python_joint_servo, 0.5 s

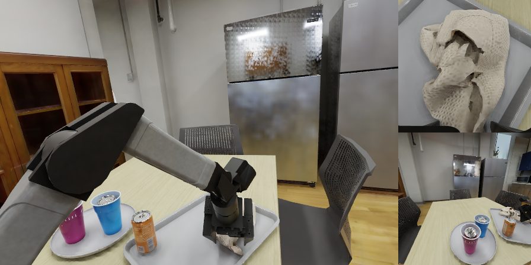R joints -36 136 95 -20 -21 -31, 438 -273 30, 57 3 -82, 1 -100 -2, 74. Camera -37 -338 453, 94 23 -23, 21 -97 -11
arm.servo_j([-0.634, 2.377, 1.650, -0.348, -0.365, -0.548])
arm.gripper.move(0.074)

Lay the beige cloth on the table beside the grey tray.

arm.servo_j([-0.620, 2.373, 1.651, -0.339, -0.342, -0.526])
arm.gripper.move(0.034)
